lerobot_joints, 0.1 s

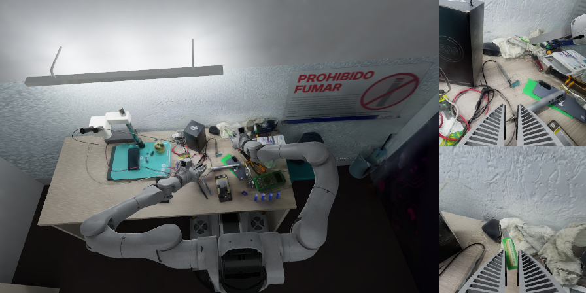R joints 20 -32 -137 -99 123 8 -29, 715 -44 112, 73 27 -63, 33 -94 -2, 18. L joints 20 87 96 -132 -89 10 14, 534 135 94, 64 -49 -59, -46 -86 21, 18. Camera -146 49 1367, 53 -1 -85, -6 -100 -2
{"right_j1.pos": 19.9, "right_j2.pos": -31.8, "right_j3.pos": -136.9, "right_j4.pos": -99.1, "right_j5.pos": 123.1, "right_j6.pos": 7.9, "right_j7.pos": -28.7, "right_grip.pos": 15, "left_j1.pos": 20.3, "left_j2.pos": 87.5, "left_j3.pos": 95.9, "left_j4.pos": -131.8, "left_j5.pos": -88.6, "left_j6.pos": 9.9, "left_j7.pos": 14.1, "left_grip.pos": 15}

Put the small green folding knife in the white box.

{"right_j1.pos": 20.5, "right_j2.pos": -36.2, "right_j3.pos": -135.6, "right_j4.pos": -104.3, "right_j5.pos": 122.7, "right_j6.pos": 8.7, "right_j7.pos": -33.9, "right_grip.pos": 12, "left_j1.pos": 20.3, "left_j2.pos": 87.5, "left_j3.pos": 95.9, "left_j4.pos": -131.8, "left_j5.pos": -88.6, "left_j6.pos": 9.9, "left_j7.pos": 14.1, "left_grip.pos": 15}
